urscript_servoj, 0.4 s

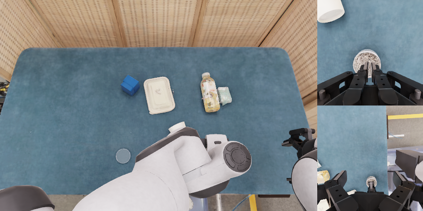R joints -6 -36 -10 -150 -7 114 33, 334 -358 299, -2 0 -100, -100 1 2, 85. L joints -38 22 -15 -128 11 149 -111, 324 -189 60, 0 0 -100, 8 -100 0, 6. Camera 256 -14 853, 36 3 -93, 8 -100 0
servoj([-0.1117, -0.6219, -0.1825, -2.6189, -0.1163, 1.9851, 0.5826]) # right
rq_move(0) # right
servoj([-0.6592, 0.3781, -0.2647, -2.2374, 0.1851, 2.5954, -1.9293]) # left
rq_move(236) # left

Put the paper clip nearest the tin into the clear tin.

servoj([-0.6562, 0.3743, -0.2676, -2.2454, 0.1842, 2.6001, -1.9283]) # left
rq_move(254) # left
